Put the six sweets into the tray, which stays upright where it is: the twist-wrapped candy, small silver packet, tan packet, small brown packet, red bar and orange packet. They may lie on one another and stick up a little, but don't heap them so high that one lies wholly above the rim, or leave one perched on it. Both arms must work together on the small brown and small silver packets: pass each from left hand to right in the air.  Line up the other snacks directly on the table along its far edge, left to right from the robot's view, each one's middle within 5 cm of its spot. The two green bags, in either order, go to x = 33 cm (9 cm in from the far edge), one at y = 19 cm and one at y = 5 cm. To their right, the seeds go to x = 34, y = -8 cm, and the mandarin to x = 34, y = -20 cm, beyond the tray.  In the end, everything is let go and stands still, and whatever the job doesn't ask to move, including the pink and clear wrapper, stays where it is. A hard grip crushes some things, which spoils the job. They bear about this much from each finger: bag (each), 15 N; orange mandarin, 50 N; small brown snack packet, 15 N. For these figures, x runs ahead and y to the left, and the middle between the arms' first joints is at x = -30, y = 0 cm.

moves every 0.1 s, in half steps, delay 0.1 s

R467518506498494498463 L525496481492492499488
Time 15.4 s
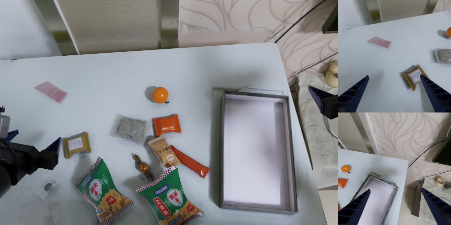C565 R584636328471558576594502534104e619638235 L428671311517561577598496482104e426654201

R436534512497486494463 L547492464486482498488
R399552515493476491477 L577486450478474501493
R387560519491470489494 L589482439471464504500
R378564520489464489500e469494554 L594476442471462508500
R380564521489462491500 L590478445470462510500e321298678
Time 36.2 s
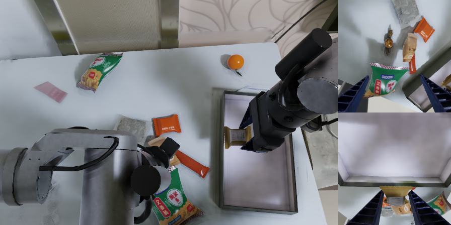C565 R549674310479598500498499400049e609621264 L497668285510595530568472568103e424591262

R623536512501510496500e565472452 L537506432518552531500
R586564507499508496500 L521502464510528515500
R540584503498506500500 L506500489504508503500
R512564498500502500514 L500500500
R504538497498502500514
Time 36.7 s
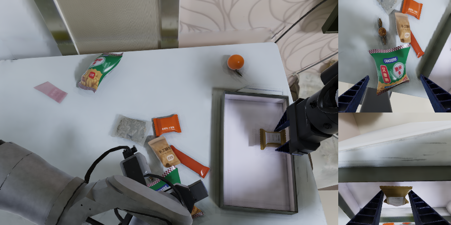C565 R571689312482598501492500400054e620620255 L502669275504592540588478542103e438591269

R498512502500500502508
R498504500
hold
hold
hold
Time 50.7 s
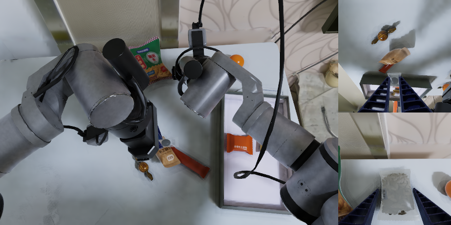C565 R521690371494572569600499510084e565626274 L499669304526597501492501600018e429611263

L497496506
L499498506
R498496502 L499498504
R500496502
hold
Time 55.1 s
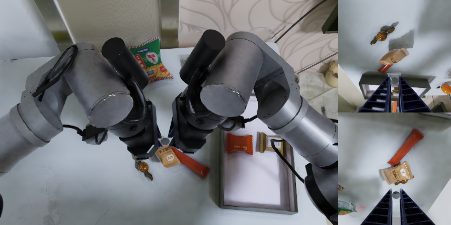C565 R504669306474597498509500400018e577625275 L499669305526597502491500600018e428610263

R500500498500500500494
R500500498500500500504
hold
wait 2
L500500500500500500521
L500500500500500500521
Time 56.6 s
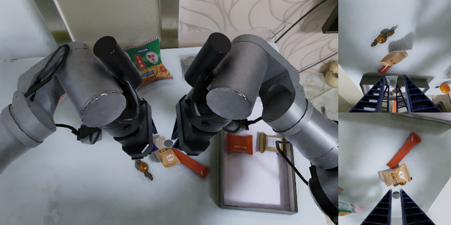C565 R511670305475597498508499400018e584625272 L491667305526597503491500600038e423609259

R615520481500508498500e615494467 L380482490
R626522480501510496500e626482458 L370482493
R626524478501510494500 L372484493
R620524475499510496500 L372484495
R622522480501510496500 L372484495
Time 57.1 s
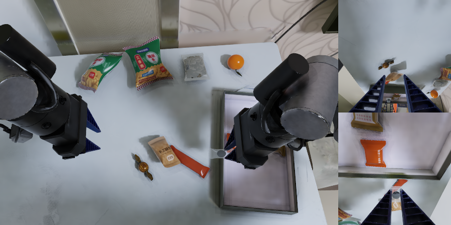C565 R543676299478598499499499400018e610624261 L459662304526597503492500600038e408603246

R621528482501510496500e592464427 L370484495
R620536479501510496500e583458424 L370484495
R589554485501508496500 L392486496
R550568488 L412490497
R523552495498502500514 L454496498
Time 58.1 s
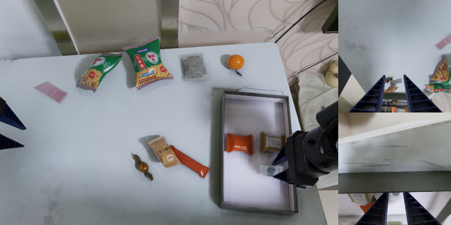C565 R568691295481598501492500400030e626621244 L427657303526597502491500600038e401597238

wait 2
R506470499
R512438500
R472422511502514498536
R430426511500528498536
R394452510500534498522
R384476511499540496505 Le498484498
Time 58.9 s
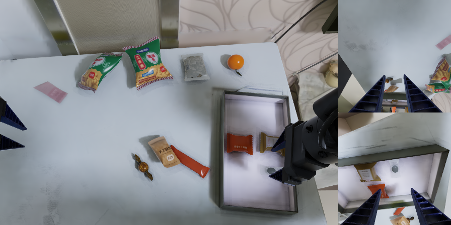C565 R560677296483599503475498403063e623619251 L427658303526597502491500600038e401597238

R374484506498540498500 Le498482498
R378484510501542496500e411494579 L496498501
R380486511500544498500e404482574
R381486513501544496500
R382488509500542498500
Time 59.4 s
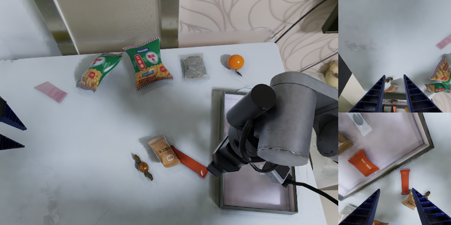C565 R528672299488599508437498423065e600620270 L427658303526597502491500600038e401596238

R382486511502538498500
R404490510500528498500e405466532
R422492508500518500500e428458525
R464496509502510498500 Le498488498
R490500501 Le498488498
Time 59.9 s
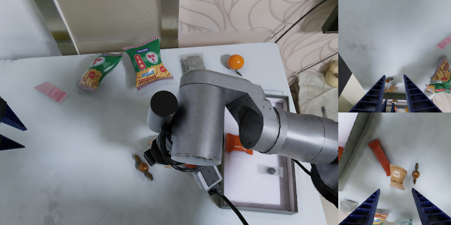C565 R504670301491599511418499443065e575616279 L427658303526597502491500600038e401595238

hold
hold
hold
hold
hold
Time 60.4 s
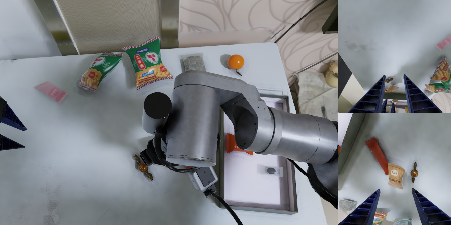C565 R503670301492599511418500443065e573616279 L427658303526597502491500600038e401594237

hold
hold
hold
R497534506
R497568510
R497584506
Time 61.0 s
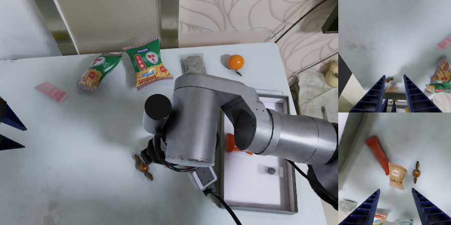C565 R503676303492599512418500443065e574618278 L427658303526597502491500600038e401594237

R493582505
R494550501498500500494
R499518496498500500494
R496500499500500502489
R496498499500500502489
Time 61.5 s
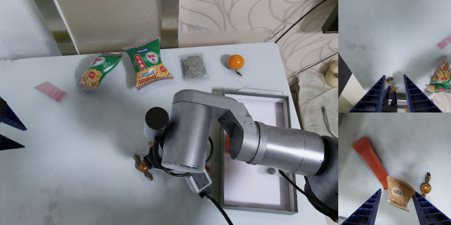C565 R503687304492599511417500444057e573623276 L427658303526597502491500600038e401594237

R496498499500498502489
R496498499500498502489
R498498500500500500489
R498500500500500500489
R498500500500500500489
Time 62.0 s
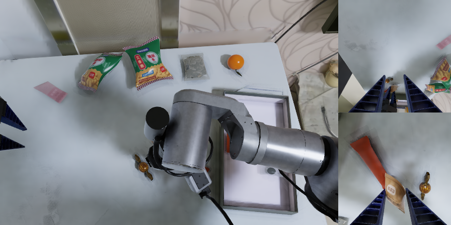C565 R502687304492599511418500443038e573623276 L427658303526597502491500600038e401594237

R498500500500500500489
R500500500500500500489
R500500500500500500494
R500500500500500500494
R504468503500498500494
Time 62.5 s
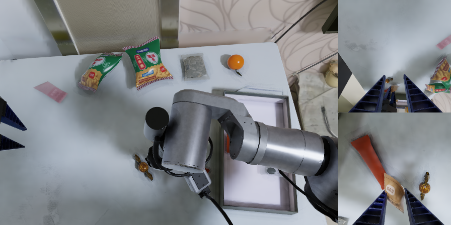C565 R502687304492599511418500443035e575622276 L427658303526597502491500600038e401594237

R506434503500496500504
R545430528500478500500
R583446545500462500500
R609468561500458500500
R608484554500450500500e586464489
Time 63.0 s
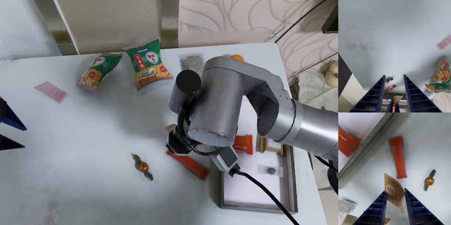C565 R516674311490599508436499423035e585614277 L427658303526597502491500600038e401594237

R615494559500452500500e576466486
R613494559500450500500
R613500559500454500500
R611504559500456502500
R593538546500466502500
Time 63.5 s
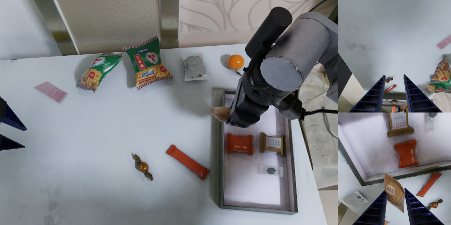C565 R542673324488599503477500403035e599609275 L427658303526597502491500600038e401594237

R572566538500476502500
R538566515498488500500
R512552502
R498528498500500500521
R502514498500500500521
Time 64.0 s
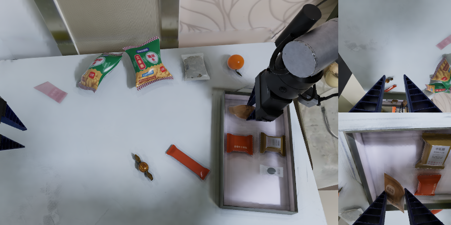C565 R554685330486599501491500400039e600612273 L427658303526597502491500600038e401594237

R502504500500500500513
hold
hold
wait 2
R506464499
R510426497
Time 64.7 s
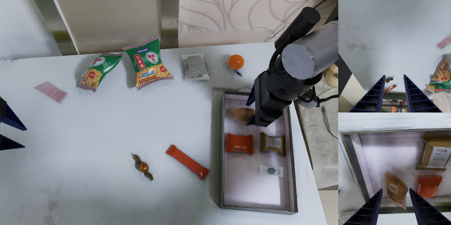C565 R555684329487599499492498400055e601611273 L427658303526597502491500600038e401594237

R469422474502516500495
R425442442502530500495
R397478420502534500500
R396500418502540498500
R391512411500538500500
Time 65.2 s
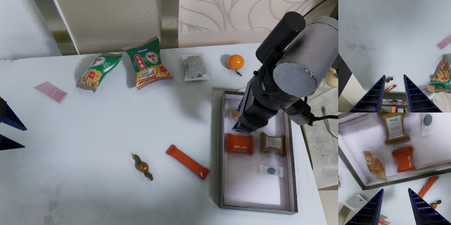C565 R541672318487599504465500406051e603609273 L427658303526597502491500600038e401594237

R392512413500536500500
R411510428500526500500
R423508440502516502500
R462504469502508500500 Le500490498
R488500486 Le500490498
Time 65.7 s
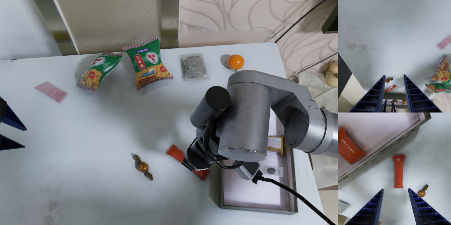C565 R517676299488599507441499419051e592615276 L428657303526597502491500600038e401593237

hold
hold
hold
hold
hold
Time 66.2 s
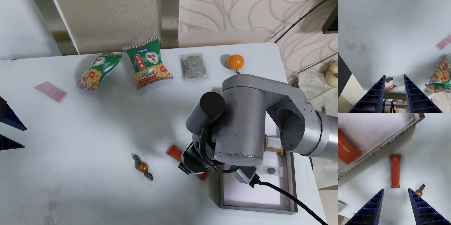C565 R517675300488599508441499419051e591615276 L427658303526597502491500600038e401593237

hold
hold
R497530504
R493560505
R494578501
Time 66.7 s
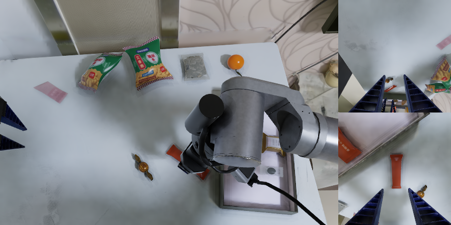C565 R516681301489599509441500419051e591617275 L427658303526597502491500600038e401592237

R494578503
R496554501
R496530499
R496512501500502500494
R500508500498502500494
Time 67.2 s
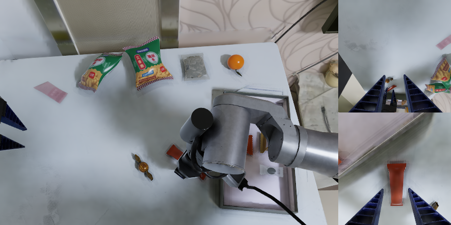C565 R515692301489599508441500420049e589623273 L427658303526597502491500600038e401592237

R500504498498500500489
R500504500500500500489
R500504500500500500489
R502504500500500500489
R502504498500500500489
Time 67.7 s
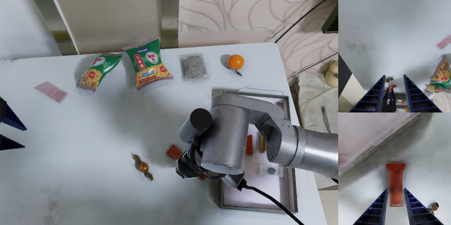C565 R515692301489599508441500419030e589623273 L427658303526597502491500600038e401592237

R502504498500500500489
R502502498500500500489
R502502500498500500489
R504504501498500500494
R504504501500502500494
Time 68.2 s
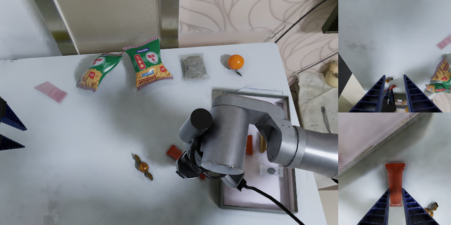C565 R514692301488599508441499419026e589623273 L427658303526597502491500600038e401592237

R502502500500502500494
R506468499500498500504
R510432497
R546422486502480500500
R585434467502464500500
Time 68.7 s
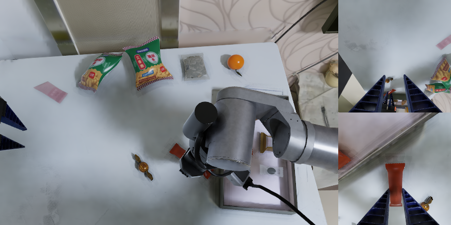C565 R518685300489599507444499417026e593619273 L427658303526597502491500600038e401592237

R613462456500460500500
R615480453500454502500
R617502451502456502500
R613516452502460502500e598474410
R577548464500472500500e557504433
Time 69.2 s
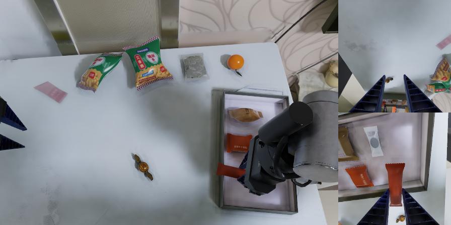C565 R550680287487599502485500401026e619610260 L427658303526597502491500600038e401592237

R541572481500486502500
R514556488498494502514
R507532495498500500511
R496510501502500500507
R498504500
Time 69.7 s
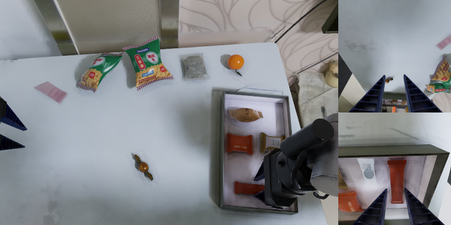C565 R556691285487599501491500400036e626612251 L427658303526597502491500600038e401592237

hold
hold
hold
R498466500502494502500
R498432500502488502500
R460432515516454500510
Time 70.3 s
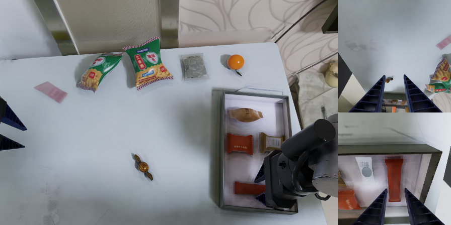C565 R555685283486599500495499400037e624611254 L427658303526597502491500600038e401592237

R417448517526422499510
R398470511524410499505
R408486512525412497500
R414494513527416493500e427528551
R418494511527416491500e425522547
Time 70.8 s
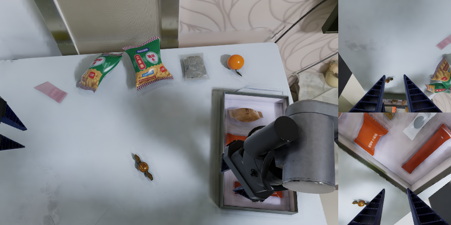C565 R533678287484598513568520429046e610612266 L427658303526597502491500600038e401592237

R418494509525418491500
R422494514528420489500
R418496511528418486500
R416496511528418484500
R412494513529418482500
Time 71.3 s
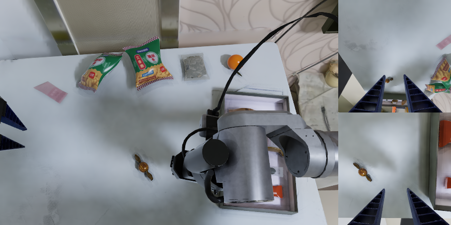C565 R511677289480595523598519505046e589612277 L427658303526597502491500600038e401592237

R405494514531418480500
R412494513526432483500
R426496512520448484500
R460498511509474491500 Le500490500
R487498504e488506498 Le500490500
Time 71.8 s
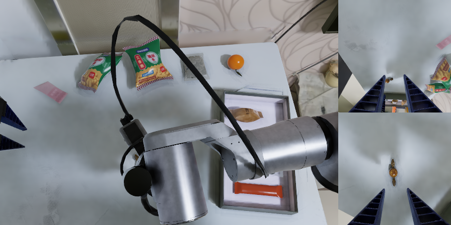C565 R491675292478593531582500558046e569608281 L428657303526597502491500600038e401592237

R501500504e502510498
hold
hold
hold
hold
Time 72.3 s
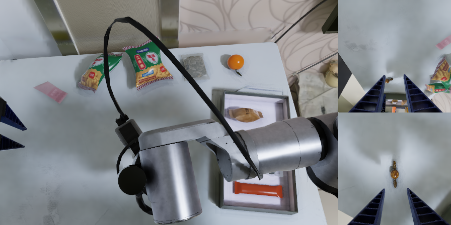C565 R492676292479593531582499557046e568609281 L427658303526597502491500600038e401591237

hold
hold
hold
R491534511
R483566522500496500500
R487574521
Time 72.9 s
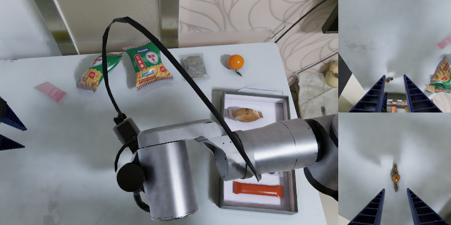C565 R489679294478592531581500558046e567610280 L427658303526597502491500600038e401591237

R491564519
R494542511500502500494
R499526506500502500494
R498512502500500500489
R500506500500500500489
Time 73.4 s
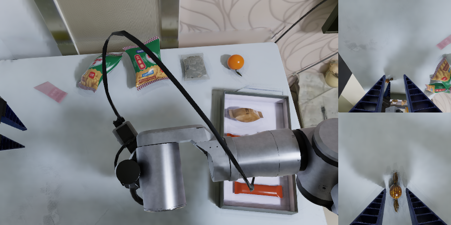C565 R487691297478592531581500558039e565616279 L427658303526597502491500600038e401591237

R500502500500500500489
R502502498500500500489
R502502498500500500489
R500502498500500500489
R500500500500500500489
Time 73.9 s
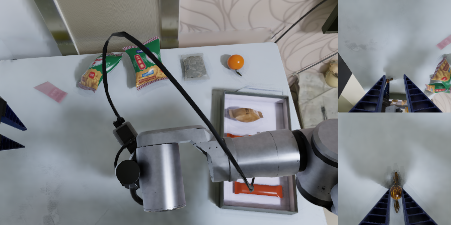C565 R487691297478592531581500558022e565616279 L427658303526597502491500600038e401591237

R500500500500500500494
R512466500500494498494
R522430499500488498494
R564426506500472500504
R606444504498456498500
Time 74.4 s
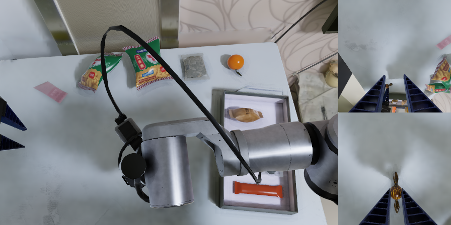C565 R492683297477593528576499565022e571612279 L427658303526597502491500600038e401591237

R633464503498448498500
R627472498498442502500e648482461
R631478499498444502500e641484442
R631478499499446504500
R629498503501452504500
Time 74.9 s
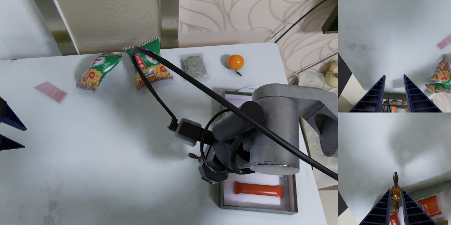C565 R526675297467594511533500594022e606604272 L427658303526597502491500600038e401591237

R626518504503460504500
R576560502501480504500
R528592504500496502500
R501572494496498499514e492550497
R502538498498502500513e494532497
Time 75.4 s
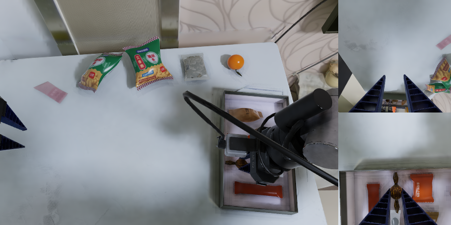C565 R546689296463593503508500600026e622604259 L427658303526597502491500600038e401591237

R497510506502500502508
R502504502
R500500502
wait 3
R510472501
R522446501
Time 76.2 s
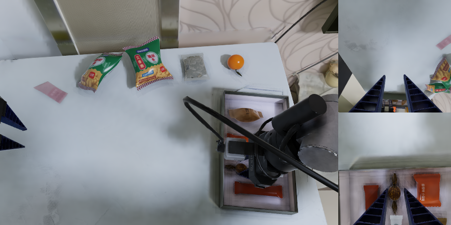C565 R547689296462592503509500600033e623604257 L427658303526597502491500600038e401591237

R548422506
R566414505
R581418511
R587426513
R593432514
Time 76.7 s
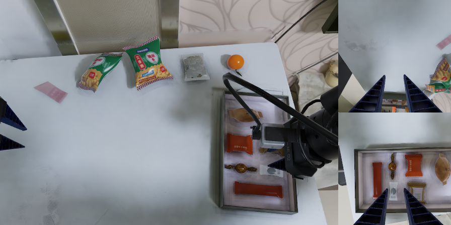C565 R564669298461592503507500600033e630591249 L427658303526597502491500600038e401591237

R595436514
R579448512
R563458510e509482475
R532478504e506498489
R510492503
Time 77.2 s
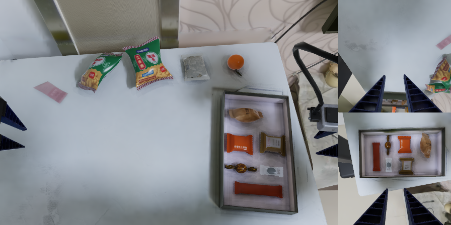C565 R581657301462592504508499600033e634582241 L427658303526597502491500600038e401591237

hold
hold
hold
hold
hold
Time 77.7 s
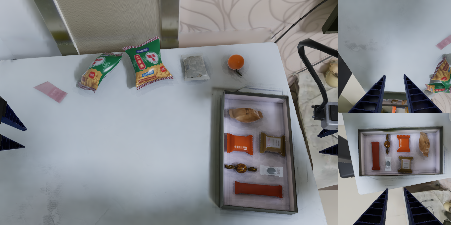C565 R581657300462592504508499600033e634582240 L427658303526597502491500600038e401591237

hold
hold
hold
hold
hold
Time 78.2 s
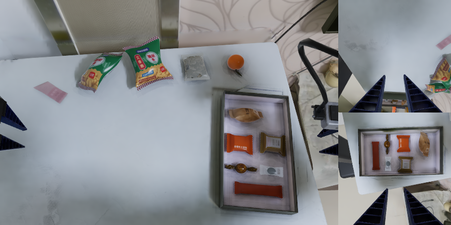C565 R581657300462592504508499600033e634582240 L427658303526597502491500600038e401591237

hold
hold
hold
hold
hold
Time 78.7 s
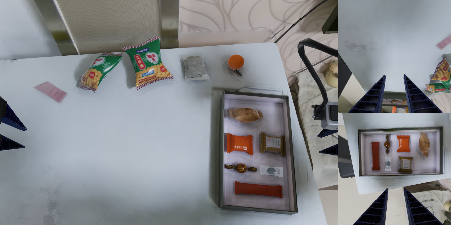C565 R581657300462592504508499600033e634582240 L427658303526597502491500600038e401591237

done
